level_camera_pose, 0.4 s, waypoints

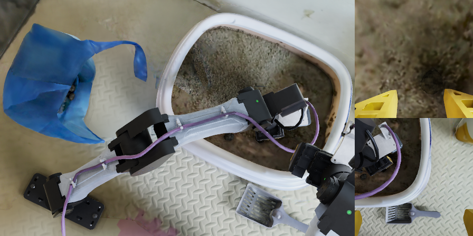R 290 833 130, 18 89 42, 91 1 -41, 93. L 247 1102 288, 37 92 13, 11 10 -99, 39. Camera 1136, 0 97 26, 100 0 0
R573708283518589542591501459093 L562775322537592513511510401039

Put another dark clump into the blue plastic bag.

L565777319542590509509505401040
